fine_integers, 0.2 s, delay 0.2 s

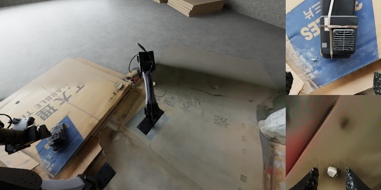R 351 -554 17, 0 1 -100, -68 -73 0, 33. L 336 258 250, 11 -5 -99, -34 -94 1, 94. Camera -120 1 795, 36 -42 -83, -76 -65 0
35115,-55432,1661,-29166,11526,55,3288,33554,25775,25009,30583,-5392,1901,9400

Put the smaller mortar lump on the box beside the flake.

34954,-55354,1519,-29190,11411,131,3366,33548,25762,25014,30568,-5405,1898,9400
